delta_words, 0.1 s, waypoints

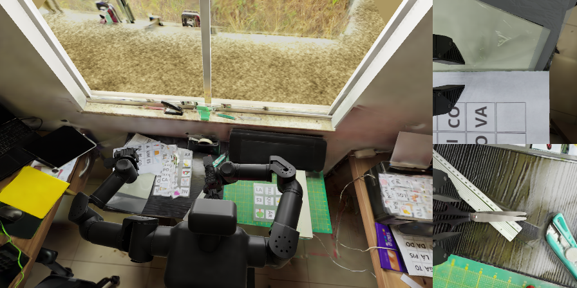R -11 1274 424, -2 100 1, 98 2 17, 47. L -461 1266 537, 0 100 0, -18 0 98, 31. Camera 1310, 1 87 50, 100 -1 0

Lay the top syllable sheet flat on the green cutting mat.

R right 1 near 1 tipright 1 close 1 L down 1 away 1 ccw 1 close 1
